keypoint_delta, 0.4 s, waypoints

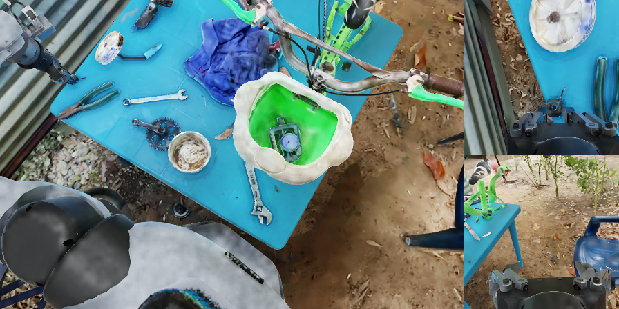R 483 722 -143, 20 58 79, 97 2 -26, 90. L -453 1023 481, 14 98 11, 63 0 -78, 25. Camera 1036, 0 97 25, 100 0 0

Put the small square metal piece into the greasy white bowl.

L551481498502497501525498491
